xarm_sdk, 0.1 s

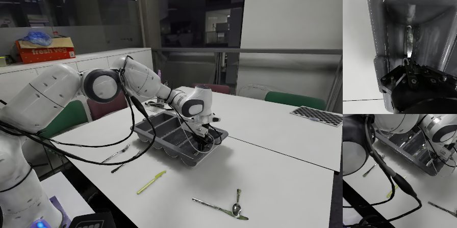R 717 -197 53, -1 2 -100, 0 100 2, 10. Camera 35 -645 639, 66 63 -42, 67 -74 -6
arm.set_servo_cartesian([717.5, -197.0, 53.3, 178.8, -0.6, -180.0])
arm.set_gripper_position(97)

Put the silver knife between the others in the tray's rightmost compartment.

arm.set_servo_cartesian([720.5, -199.5, 55.0, 179.4, 0.1, -180.6])
arm.set_gripper_position(0)
